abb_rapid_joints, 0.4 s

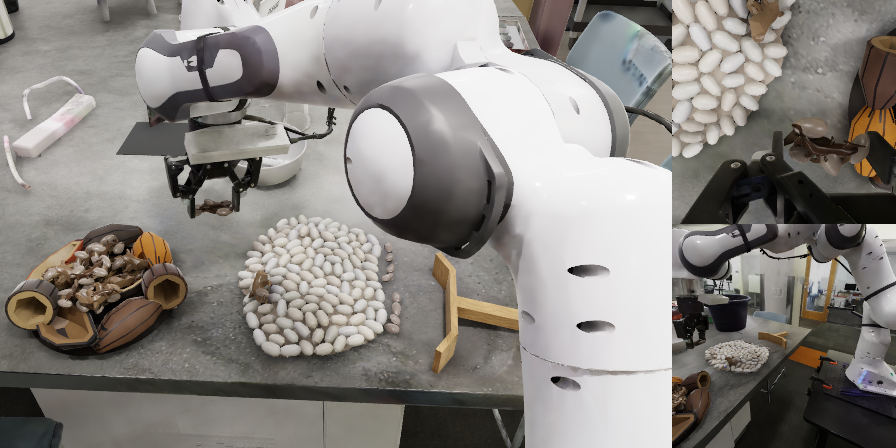R joints 14 34 21 -84 -5 117 8, 600 381 128, -7 12 -99, -40 91 14, 66. Camera -124 199 717, 76 -1 -65, 0 -100 1
MoveAbsJ [14.1,34.5,20.6,-83.6,-4.5,116.8,8.2], vmax, fine, tool0;
g_MoveTo 65.8;

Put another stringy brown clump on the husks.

MoveAbsJ [26.8,35.2,20.6,-82.3,-12.1,116.3,18.7], vmax, fine, tool0;
g_MoveTo 66.0;
